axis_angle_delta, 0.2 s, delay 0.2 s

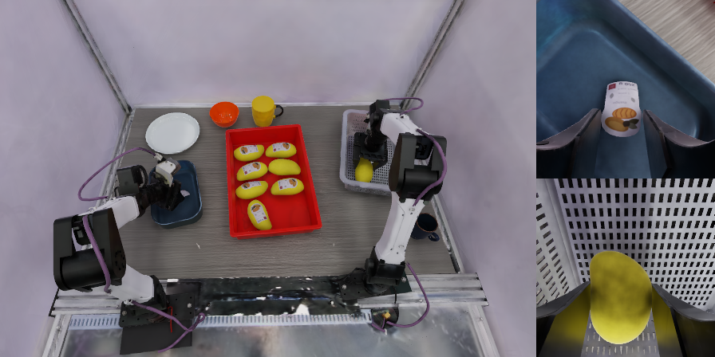R 391 -385 47, 18 -5 -98, -28 -96 0, 54. L 347 264 52, 60 -51 -62, -64 -77 1, 41. Camera -162 21 923, 52 -6 -85, -11 -99 0

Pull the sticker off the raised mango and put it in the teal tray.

right position: 0.1 0.0 -0.8; rotation: 0.22 0.98 0.01 0.9; gripper: 1.5
left position: 0.0 0.0 0.0; gripper: 0.0
